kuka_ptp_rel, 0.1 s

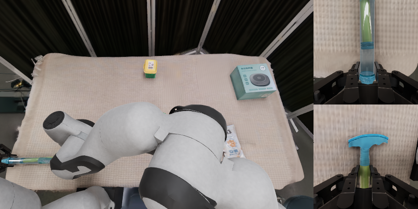R joints 36 40 32 -110 -11 137 110, 200 307 27, -24 -3 -97, -96 -12 24, 18. L joints 27 23 39 -140 -33 144 136, 154 657 24, 1 -17 -99, -100 -7 0, 26. Camera 150 -5 853, 37 1 -93, 6 -100 1

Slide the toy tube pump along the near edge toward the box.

R: PTP_REL {A1 -1.13, A2 -1.59, A3 0.72, A4 -0.77, A5 0.64, A6 -0.79, A7 -0.64}
R: GRIP(0.0)
L: PTP_REL {A1 -2.07, A2 -2.54, A3 1.88, A4 -1.02, A5 2.69, A6 -0.59, A7 -2.52}
L: GRIP(0.3)
